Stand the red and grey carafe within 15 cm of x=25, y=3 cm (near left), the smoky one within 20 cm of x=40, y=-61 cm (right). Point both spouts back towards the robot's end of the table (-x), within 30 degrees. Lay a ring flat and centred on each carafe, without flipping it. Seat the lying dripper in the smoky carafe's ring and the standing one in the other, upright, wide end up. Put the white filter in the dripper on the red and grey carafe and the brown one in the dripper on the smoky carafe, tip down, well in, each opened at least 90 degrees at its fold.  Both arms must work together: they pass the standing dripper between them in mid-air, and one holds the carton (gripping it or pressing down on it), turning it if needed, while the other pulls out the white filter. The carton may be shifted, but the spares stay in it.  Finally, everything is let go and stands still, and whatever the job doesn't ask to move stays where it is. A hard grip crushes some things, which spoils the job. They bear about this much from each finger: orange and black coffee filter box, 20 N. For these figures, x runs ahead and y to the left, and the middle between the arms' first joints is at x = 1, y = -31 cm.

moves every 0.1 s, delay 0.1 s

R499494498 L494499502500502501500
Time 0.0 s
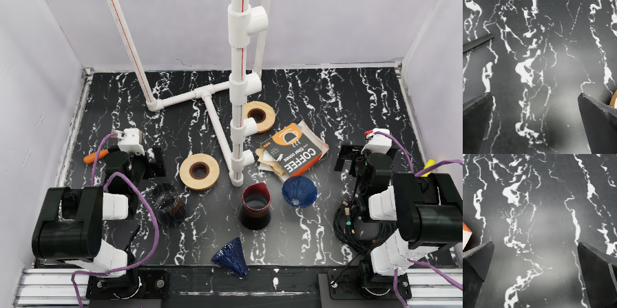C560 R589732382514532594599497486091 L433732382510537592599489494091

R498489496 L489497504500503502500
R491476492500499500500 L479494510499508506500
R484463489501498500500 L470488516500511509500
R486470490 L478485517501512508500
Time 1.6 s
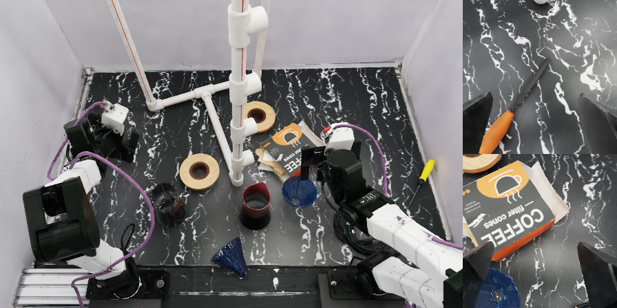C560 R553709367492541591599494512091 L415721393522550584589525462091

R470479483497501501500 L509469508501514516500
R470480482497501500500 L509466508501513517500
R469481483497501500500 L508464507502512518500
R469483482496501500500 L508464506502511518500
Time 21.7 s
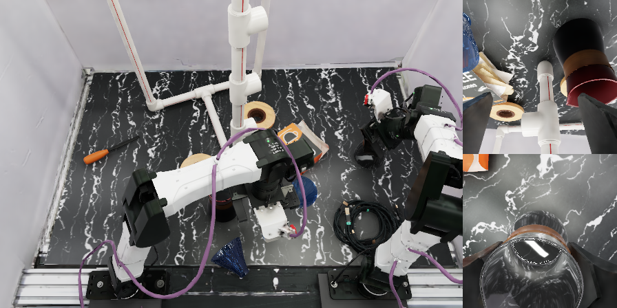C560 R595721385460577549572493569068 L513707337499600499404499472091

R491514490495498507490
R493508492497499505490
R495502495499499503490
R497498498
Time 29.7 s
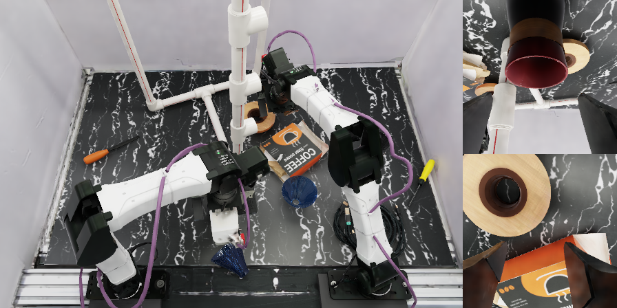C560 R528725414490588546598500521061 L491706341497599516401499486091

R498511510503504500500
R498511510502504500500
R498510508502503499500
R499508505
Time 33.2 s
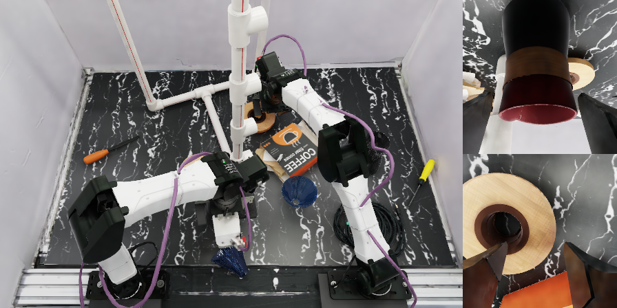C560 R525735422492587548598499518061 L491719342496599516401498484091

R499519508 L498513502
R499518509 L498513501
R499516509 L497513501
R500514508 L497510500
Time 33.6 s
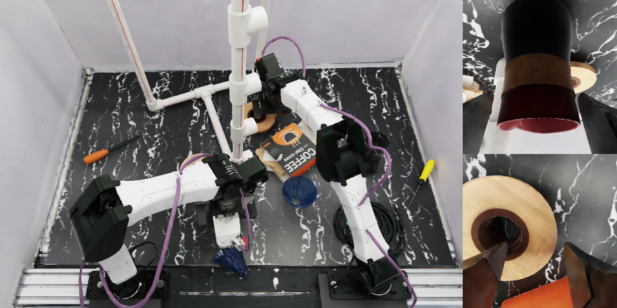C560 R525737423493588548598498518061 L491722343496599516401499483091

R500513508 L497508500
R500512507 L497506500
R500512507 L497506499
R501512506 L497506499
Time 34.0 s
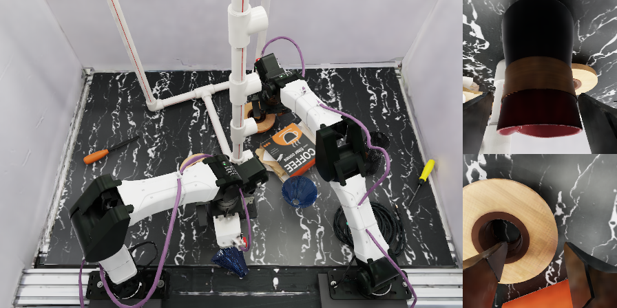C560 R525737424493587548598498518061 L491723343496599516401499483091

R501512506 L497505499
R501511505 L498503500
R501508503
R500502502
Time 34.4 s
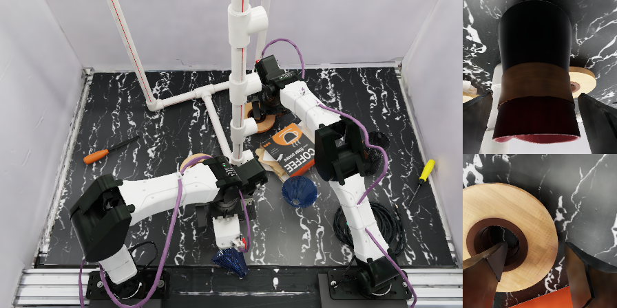C560 R525741425492588547598499519061 L491724343496599516401498483091

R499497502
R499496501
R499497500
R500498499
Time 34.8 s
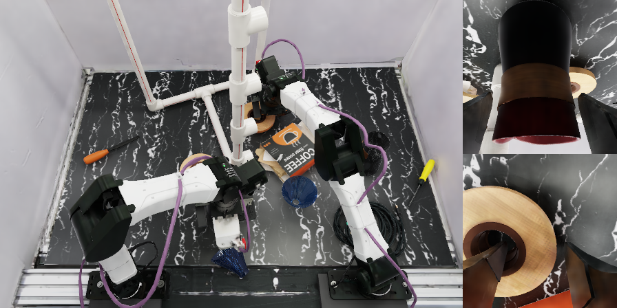C560 R525741425491587548598499519061 L491724343496599516402498483091

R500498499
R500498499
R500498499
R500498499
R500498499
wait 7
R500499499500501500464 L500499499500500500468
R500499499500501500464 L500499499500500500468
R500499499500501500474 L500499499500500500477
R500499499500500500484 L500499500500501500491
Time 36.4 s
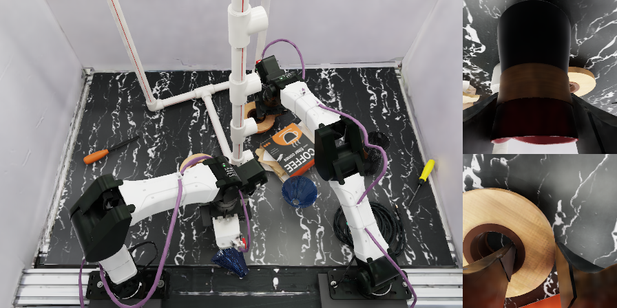C560 R525741425491587548598499519041 L491724343495599516402498482069

R500499499500500500484 L500499500500501499491
R500499499500500500484 L501499500500501499491
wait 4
R500495499 L500496500
R500490500 L500492500
R501479499 L499484499500499500490
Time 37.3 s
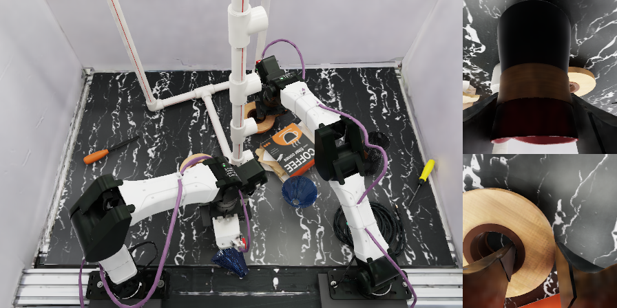C560 R525741425492587548598499519041 L490724343496599516402498483069

R502468499 L499475499500498499490
R507455498 L497469499500494498490
R511444500 L497463500501490497490
R512450499502499501490 L499466500502489495490
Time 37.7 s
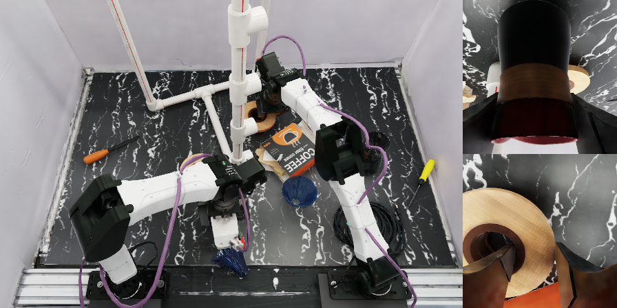C560 R526736424492588546598499519041 L489722342493599515402496481069

R522451497 L496470499502486495490
R528454494501497501490 L493476497502483495490
R532458491500496501490 L492477497501481495490
R537463486499495501490 L493477498502480494490
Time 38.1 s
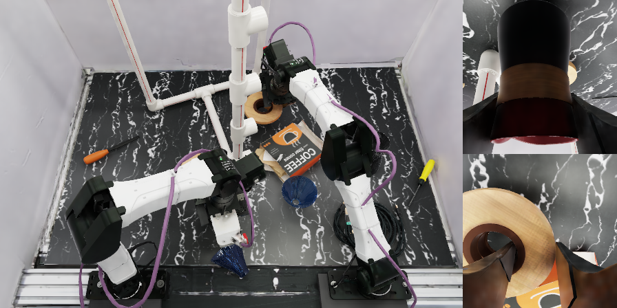C560 R532722422492587548598499519041 L486717342492599514405497468069

R538470484498495501490 L493477499502479494490
R539475481497494500490 L493478498503479494490
R526483487498495500490 L496480499502484494490
R526485486499494501490 L496481498502484494490
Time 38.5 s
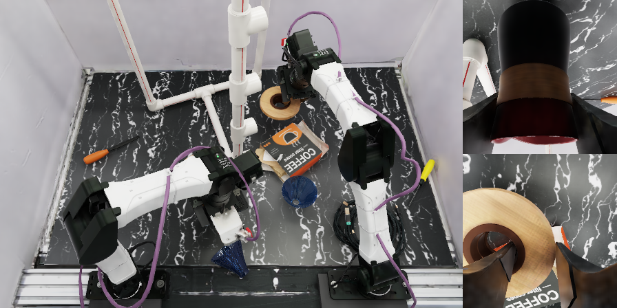C560 R544713418491588547598499520041 L483715341491599513412498453069

R528486484499494501490 L495482498502483494490
R534485480498494501490 L494482498502481494490
R527484490501495501490 L496482498502485495490
R529482490502495501490 L496483498502484495490
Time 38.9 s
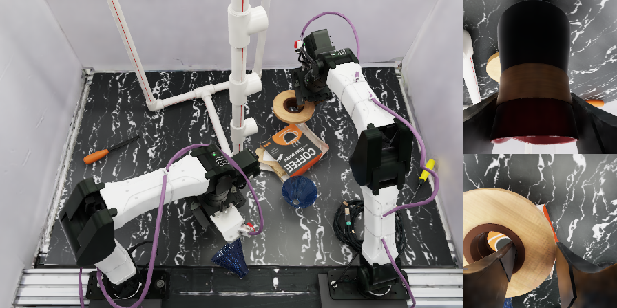C560 R554709412490589545597499522041 L480714340490599512419499441069

R529486486500494501490 L495483498502483495490
R532489480499494502490 L494483497502481494490
R526490487500495502490 L496483498502485495490
R528490485500495501490 L496484498502484495490
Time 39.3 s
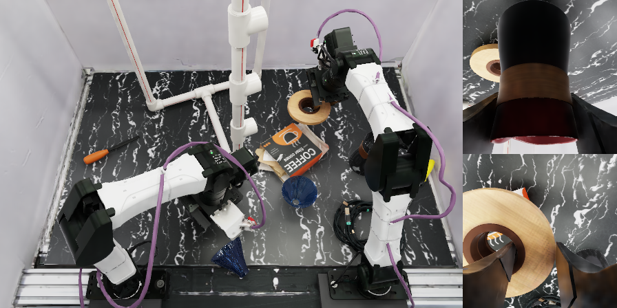C560 R564705407489589544597500524041 L477713339489599511429500430069

R527489484500494501490 L495485497502483495490
R531491478499493502490 L493486497502481495490
R525493483499495502490 L496486498502485495490
R528492482500495502490 L495486496502484495490
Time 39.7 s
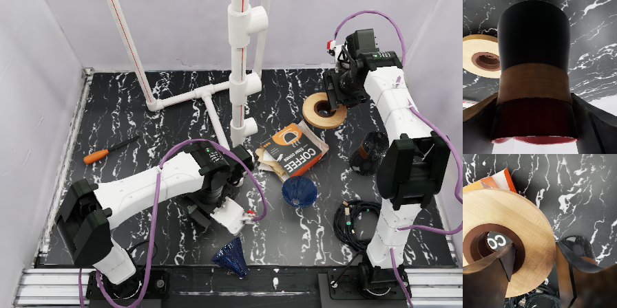C560 R573702401489589544597499526041 L474712339488599510439501421069

R526493480500494501490 L494488495501484496490
R530495475499493502490 L492488495501481496490
R524496481499494502490 L494489496501485496490
R526495481500495502490 L493490495501484496490
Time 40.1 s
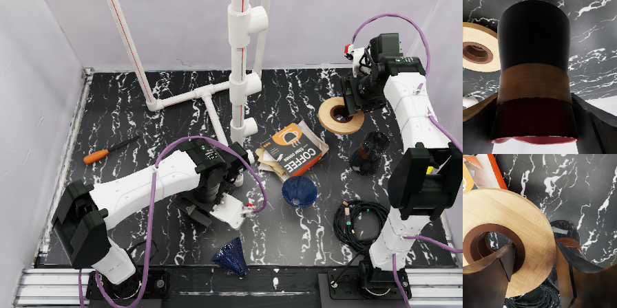C560 R581699396488589545596499528041 L472712338488599509449502414069

R525497479500494502490 L493491494501484496490
R528498473499494502490 L491492493501481497490
R523497480499495502490 L492493494500485498490
R523496480500494502490 L491494493499484498490
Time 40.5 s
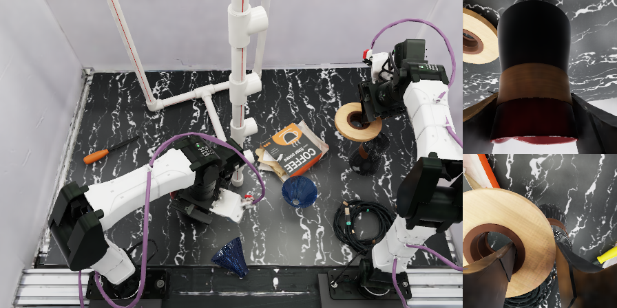C560 R592697388488588546596498528041 L469711338489599509463504407069

R522498478500493503490 L490495492499483498490
R527501472499493503490 L489495491499481498490
R522501477499495503490 L491495492500485498490
R521499478500495503490 L490496491499483498490
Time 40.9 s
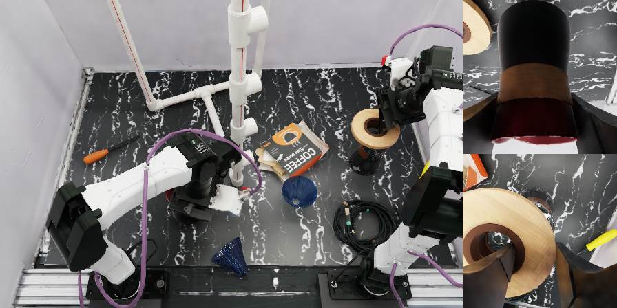C560 R602695381488588547596497529041 L467710337489599507477504403069

R519500477500493503490 L489497491499480498490
R515502480499493504490 L490497491499481498490
R515502481499495503490 L488497491499479499490
R510502486499495503490 L488496490499476498490
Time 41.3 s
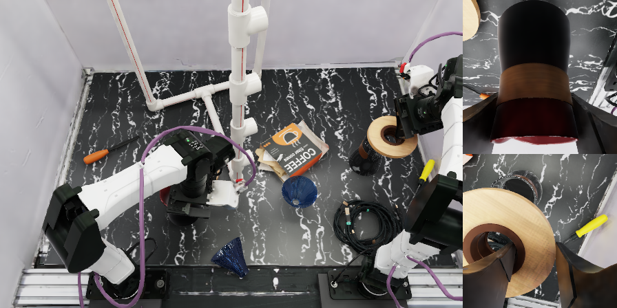C560 R609694375489587548595496530041 L463711336488599505493504400069

R502504491499494504490 L486497489499473498490
R499504495499495505490 L486497489499471498490
R496504498499496505490 L487497489498470498490
R495505499499496505490 L489497489498470498490
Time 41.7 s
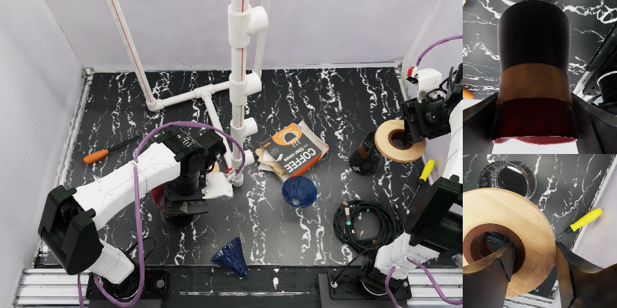C560 R611694373488587548595495532041 L459711335489599502515504401069

R495505499499497505490 L489498490498470499490
R495505499498497504490 L490498489498470499490
R496504499498498504490 L491498490498470499490
R497504500499499503490 L492498490498470498490
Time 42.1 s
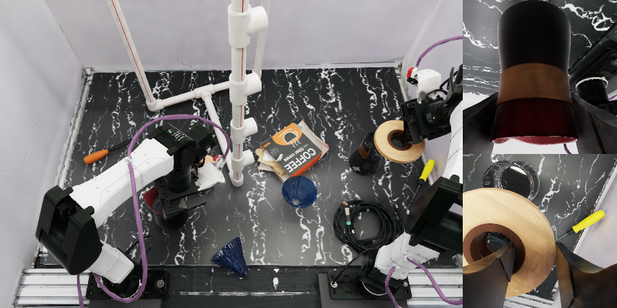C560 R610694372485587547594497534041 L455712334489599498541503409069

R499503501 L494498491498470498490
R501503502 L495498492498470498490
R501503502 L497498493498470498490
R501503502 L497498493498470499490
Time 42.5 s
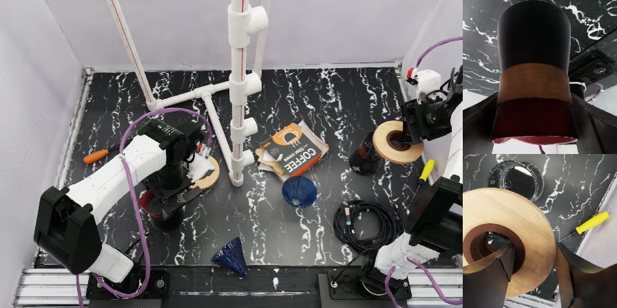C560 R609694372483586547594499535041 L452713334491599494567502426069

R501503502 L498499494498470499490
R501501502 L499499495498470499490
L500499496498469499490
L501499497497469498490
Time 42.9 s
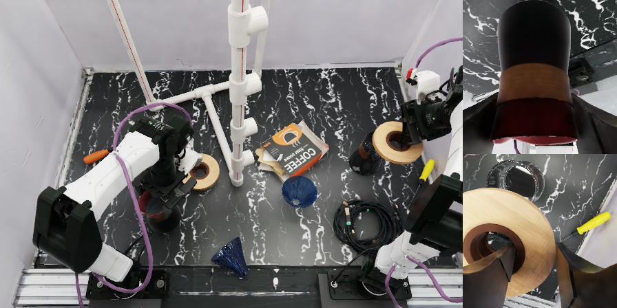C560 R609695372482587546594500535041 L450713333493599492585502448069

L502500498497470498490
L502500498497470498490
L503501499497470499490
L504501500497470499490
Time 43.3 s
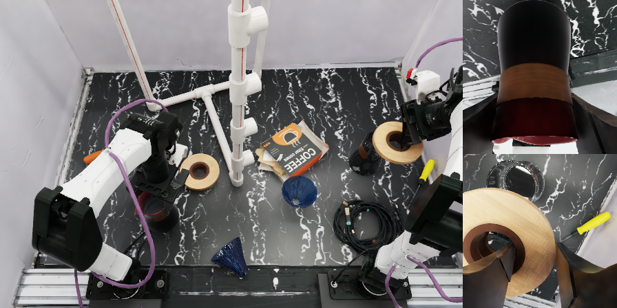C560 R609695372482587546594500535041 L448713334496599490596501473069

L505501502497470498490
L505502503497469498490
L505502503497469498490
L505503504497469498490
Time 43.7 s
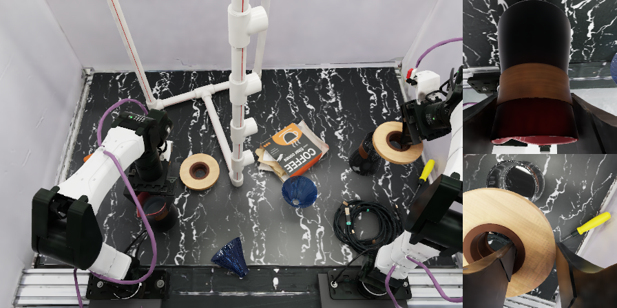C560 R609695372482587546594500535041 L447714334499599488600501501069

L506502505497470498490
L506502506497470498490
L506502507497470498490
L506502507497469497490
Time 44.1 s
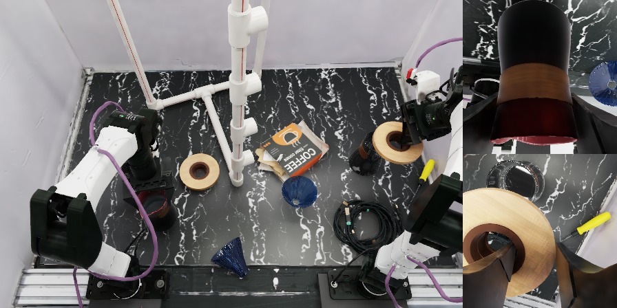C560 R609695372482587546594500535041 L447714335503599487596501528069

L506502507497469497490
L506501508497469497490
L506501508497470497490
L506501509497470497490
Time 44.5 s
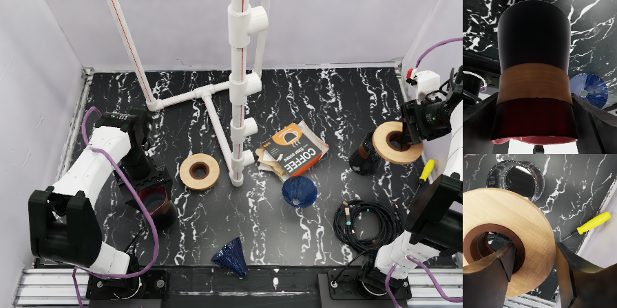C560 R609695372483587546594500535041 L446715337506599487586501550069

L506505508498473497490
L506508507498476497490
L507512506499482497490
L507511506500487497490
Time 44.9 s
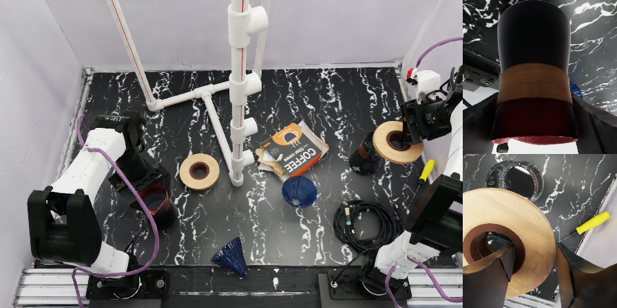C560 R609695372483587547594500535041 L446718337509599486571503571069

L507510507501492497490
L506507507501494497490
L506506506501496497490
L506506505500496497490
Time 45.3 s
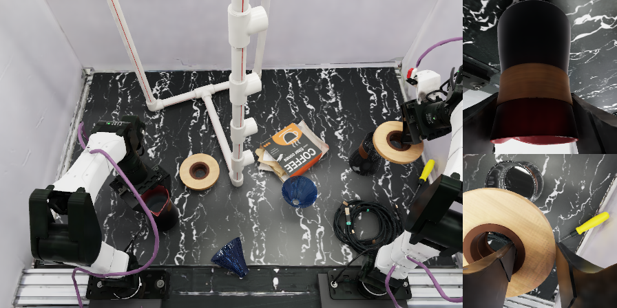C560 R609695372483587547594500535041 L446722338510599487567503574069

L506507504500497498490
L506506503500497498490
L505505503500498498490
L505503503499498497490
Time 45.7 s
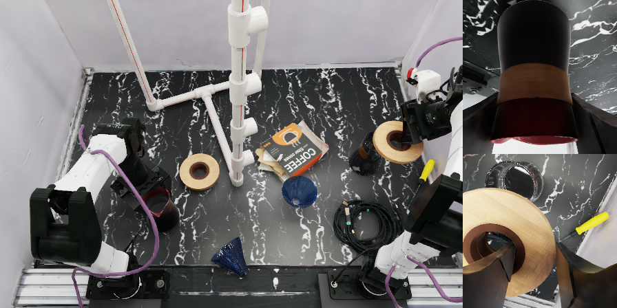C560 R609695372483587547594500535041 L446724338510599488566502575069

L505501503499498497490
L505501503
L505501503
L505500502
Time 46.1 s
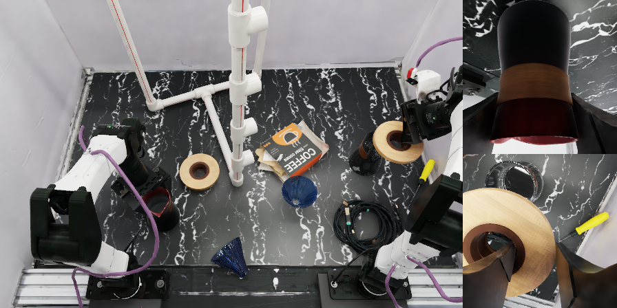C560 R609695372483587547594500535041 L446724338511599488566502575069

L504500502
L503500502
L501500502
L500500502
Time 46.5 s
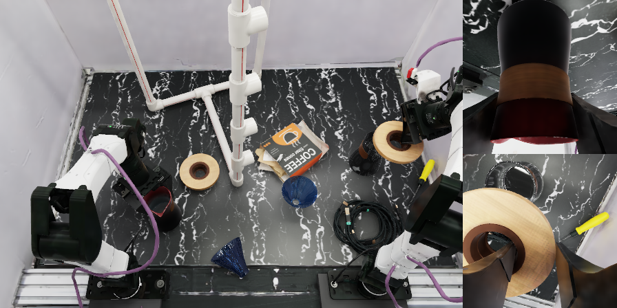C560 R609695372483587547594500535041 L447724338513598487565501576069

L500500502
L499500502501501501523
L499500502501501501523
L499500502501501501519
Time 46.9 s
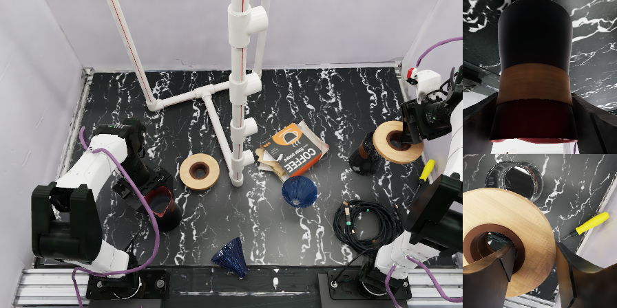C560 R609695372483587547594500535041 L448724338514598486564502576089

L499498503
L499498502
L499498502
L499498502
L499498502
L499498502
L500498502
L500498502
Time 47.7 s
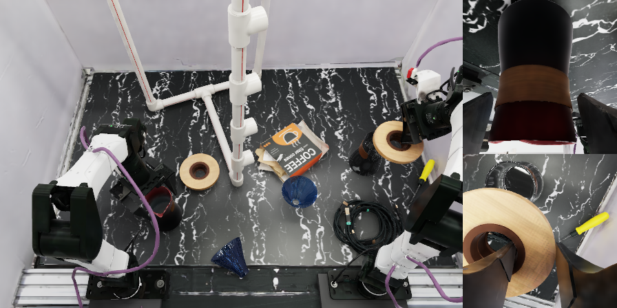C560 R609695372483587547594500535041 L448724338514598486564502576090

hold
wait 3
R499503503 L499495500
R497506507 L499491501
R495513515 L497480502
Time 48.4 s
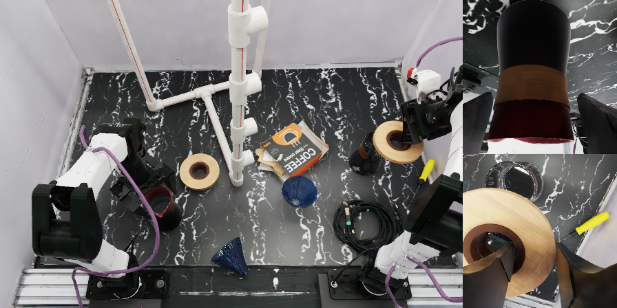C560 R609695373483587547594500535041 L448724339514598487564501576090

R493519523 L496471500
R491525527 L494461499
R492527528 L492456496497500501500
R495522520 L493464493496500501500
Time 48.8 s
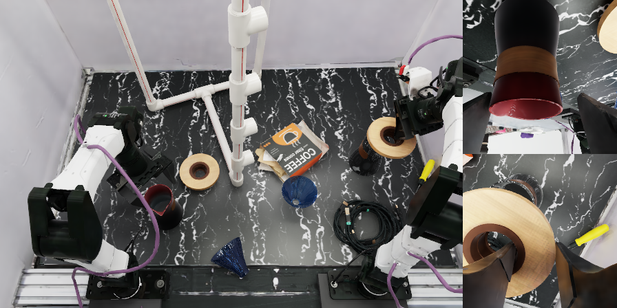C560 R607700380482587547593500536041 L447713344514599492565497576090

R496522515 L493468494496503501500
R497525511 L493471496496505502500
R497528506 L493475506500510504500
R498532501 L494483515502514505500
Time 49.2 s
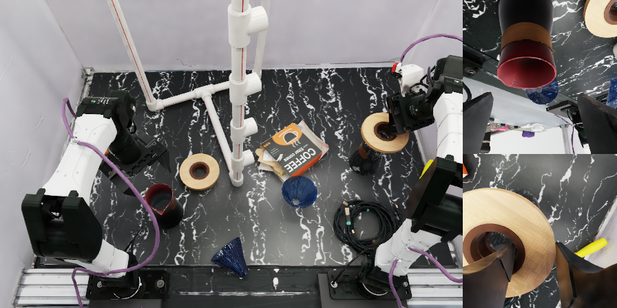C560 R606704385483586549594498535041 L446701347512599497567494574090

R499529498497500500490 L496496520504518507491
R499524498 L498504523505521508491
R499519498 L502509526508524509484
R499517498 L504512531510525509490
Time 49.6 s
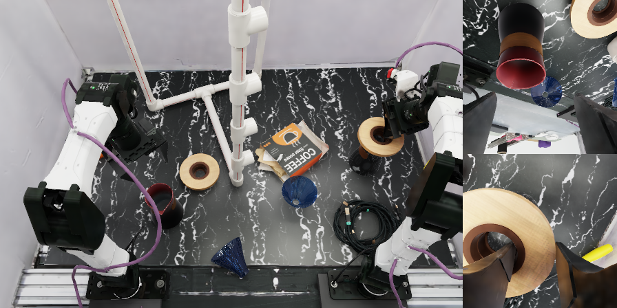C560 R606709386484586548594499535041 L445699353506600502579494561079

R498514496 L507518535512525508484
R498513496 L510522537513525508490
R498512495 L514529536514525508490
R497512494497500501490 L518536533513526508500
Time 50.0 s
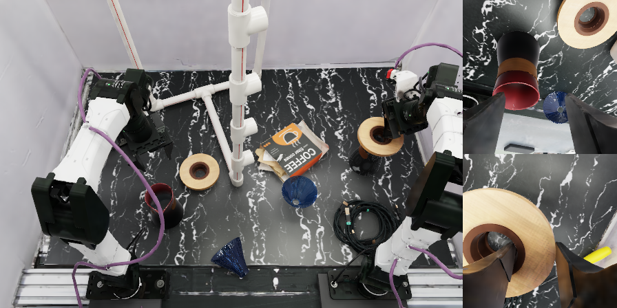C560 R606710386484586549594498535041 L449702362502599515591493540063

R497513493497500501490 L521546525511525509500
R498511494497500501490 L521549520510523508500
R498506497 L518544517509519507500
R499502499 L515537514508515505500
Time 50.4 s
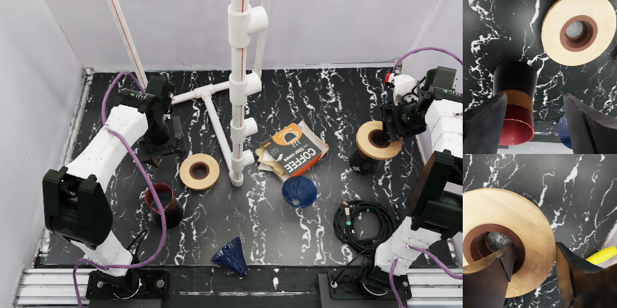C560 R606712385483587547594499535041 L455713366500597523598496517061

R500502499 L512531512507511504500
L510529508506509504500
L509527505504508504500
L507525504503507503500
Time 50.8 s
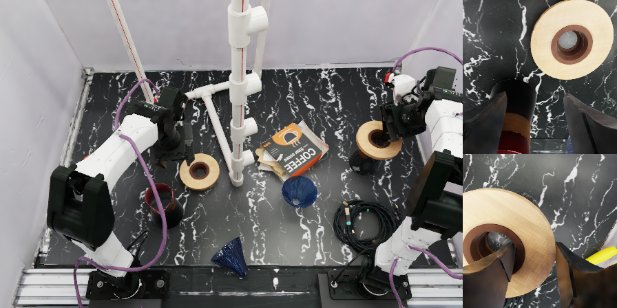C560 R606712385483587547594499535041 L459719368500596529600498508061

L505520503502505503500
L504520501501504503500
L504520499501504503500
L504522497500504503500
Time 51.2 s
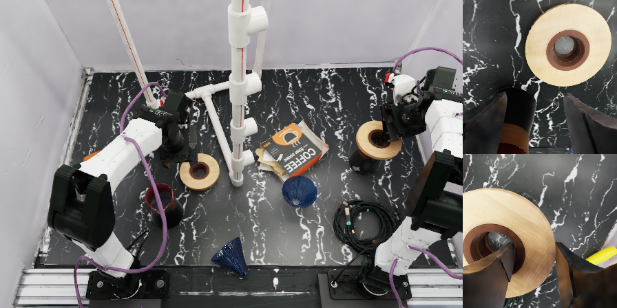C560 R606712385483587547594499535041 L460720369500595532600498504061

L503523497500504503500
L502519498500504502500
L502516499500503502500
L501514499
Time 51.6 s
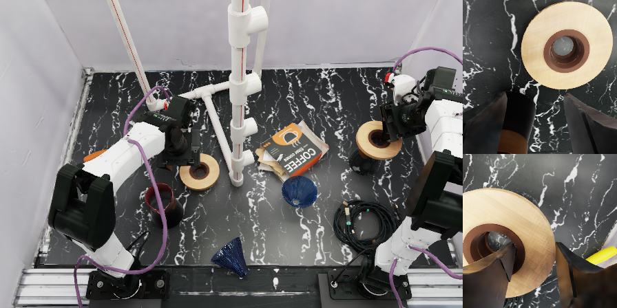C560 R606712385483587547594499535041 L461723368500594533600499501061

L501513498
L500513498
L499513497
L499512497
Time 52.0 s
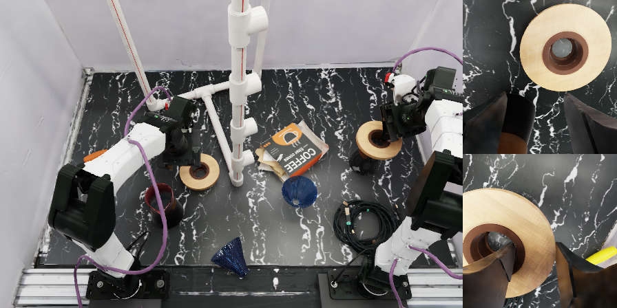C560 R606712385483587547594499535041 L461724368500594534600500500061

L500509498
L500505500
hold
hold
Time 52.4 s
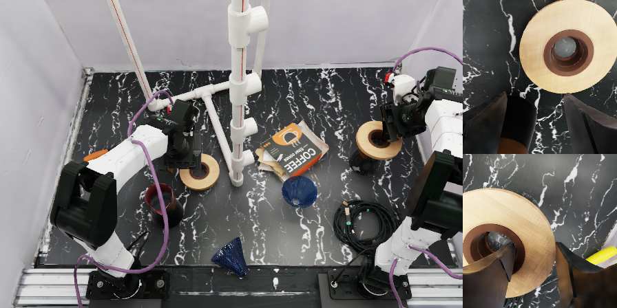C560 R606712385483587547594499535041 L461726368499594533600501500061

hold
R499501499499500500515
R500501499499500500515
R500501499499500500514
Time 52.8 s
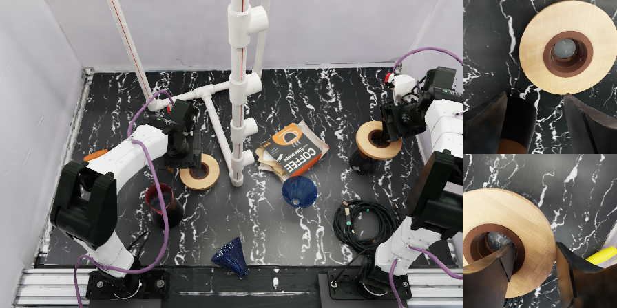C560 R606713385483587546594500535048 L461726368499594533600501499061

R500497501
R500494501
R500493501
R500493501
R500493501
R501494501
R501494501
R501494501
R501494501
R501494501
